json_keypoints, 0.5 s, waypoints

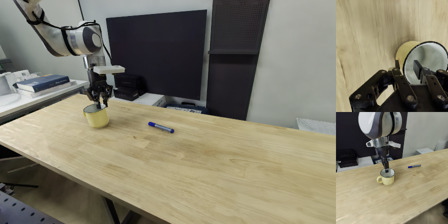R 604 207 79, -20 -7 -98, -97 17 19, 33. Camera 78 -342 392, 81 34 -47, 35 -93 -6
{"arm": {"points": [628.1, 215.4, 196.5, 629.8, 202.7, 74.2, 578.0, 211.7, 84.3]}}

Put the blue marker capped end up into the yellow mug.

{"arm": {"points": [637.1, 199.6, 252.0, 644.5, 183.9, 129.4, 584.8, 194.9, 139.8]}}
